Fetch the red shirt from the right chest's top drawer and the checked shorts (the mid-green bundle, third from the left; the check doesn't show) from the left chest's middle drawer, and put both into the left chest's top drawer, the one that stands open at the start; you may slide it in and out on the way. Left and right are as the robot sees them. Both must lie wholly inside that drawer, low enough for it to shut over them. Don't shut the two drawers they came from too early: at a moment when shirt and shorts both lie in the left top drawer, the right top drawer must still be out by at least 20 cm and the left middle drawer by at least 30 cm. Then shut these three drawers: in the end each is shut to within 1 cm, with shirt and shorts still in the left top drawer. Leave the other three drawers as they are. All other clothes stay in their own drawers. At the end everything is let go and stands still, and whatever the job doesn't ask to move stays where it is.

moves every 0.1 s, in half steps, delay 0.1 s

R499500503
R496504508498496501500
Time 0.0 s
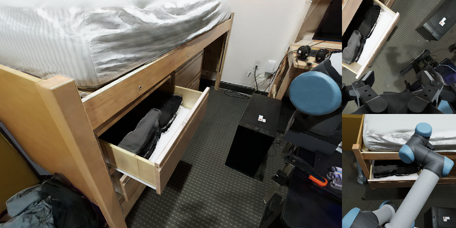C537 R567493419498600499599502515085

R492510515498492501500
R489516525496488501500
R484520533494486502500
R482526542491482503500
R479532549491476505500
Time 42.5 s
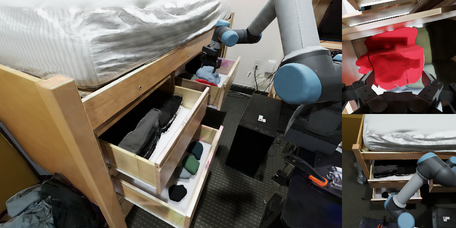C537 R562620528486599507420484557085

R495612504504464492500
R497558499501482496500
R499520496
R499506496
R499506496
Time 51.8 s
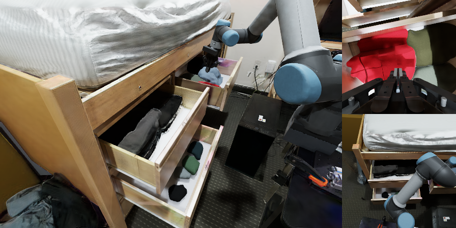C537 R562607524484598507429483568001

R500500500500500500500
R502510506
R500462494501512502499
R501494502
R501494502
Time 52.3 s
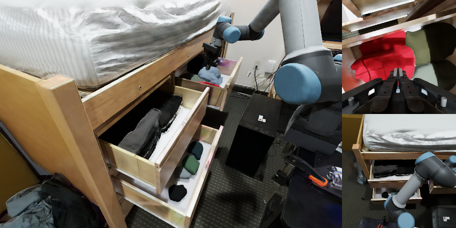C537 R562608524484598507429484568001

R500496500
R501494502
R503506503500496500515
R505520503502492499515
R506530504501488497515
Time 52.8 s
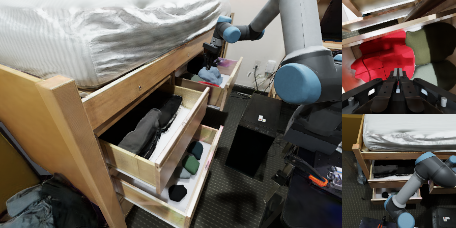C537 R562609524484599507427484566012

R508534504501488497500
R508534504501488497500
R507526502500492500500
R507528502499492498516
R509530501499492498516
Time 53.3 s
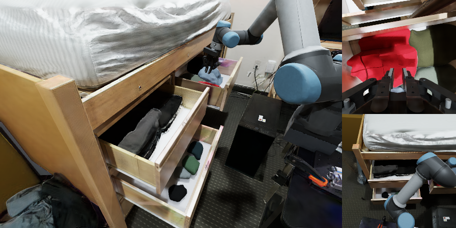C537 R563614525485599507422484560016

R509536501501490497516
R507532502501490497500
R507530502501490497500
R506528500499492498500
R506522500500494500500
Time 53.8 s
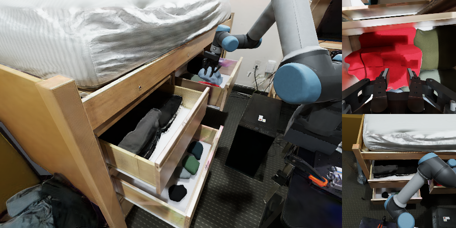C537 R565620525486599507417485554032

R506522500500494500516
R507520502502494499516
R506522500499494498515
R506520500
R504518501499496498500
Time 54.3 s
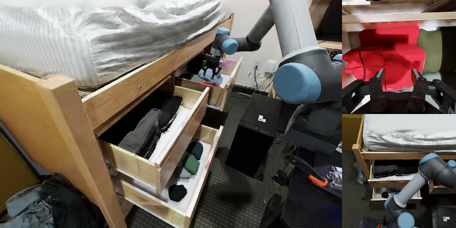C537 R565624525486599507415485550047

R504516501
R504514501500496500500
R504514501
R504514501500496500500
R504514501
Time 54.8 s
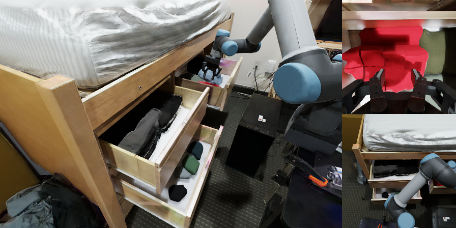C537 R566626525486599507414485548047

R504512501499496498500
R504512499
R504510499
R502512499
R502512499500498500500
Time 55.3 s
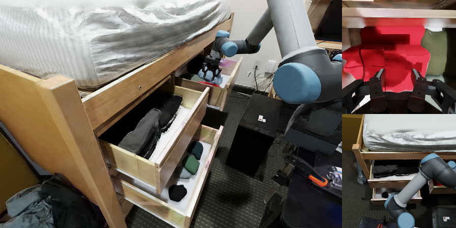C537 R566627525487599506413485547047

R502512499
R504510499500496500500
R504510499
R504512501
R504512499499498498500
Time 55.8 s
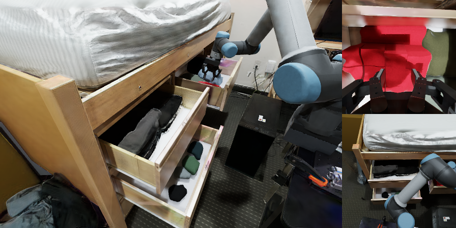C537 R566628525487599506412485545047

R504512501
R502508499
R500506500
R500504500
R502504499
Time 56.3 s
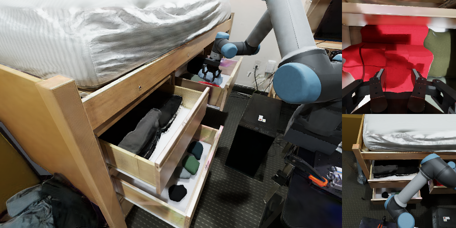C537 R567629525488599506411486544047

R502504499
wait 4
R501514502499500496500
R499524503497500492500
R497534503494500489500
R497532503494500489500
R497534503494500489500
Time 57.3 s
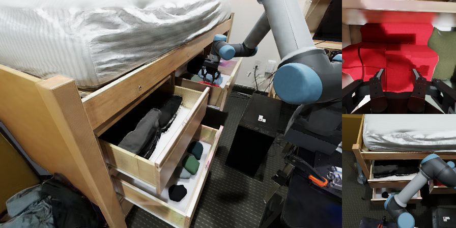C537 R567634526492600504411491544047

R498526501495500491500
R497526499
R497526499
R497534499
R497534499
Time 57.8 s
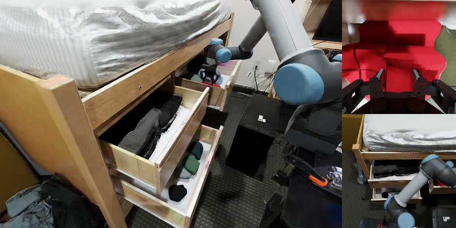C537 R567640526497600501410496544047

R497530499
R497526499
R497524499
R497524499
R497522499
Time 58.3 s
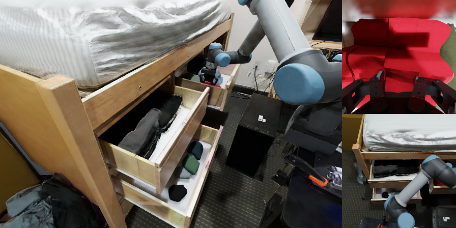C537 R567647526497600501410496544047

R497520499
R497520499
R499518496
R499518496
R500518494
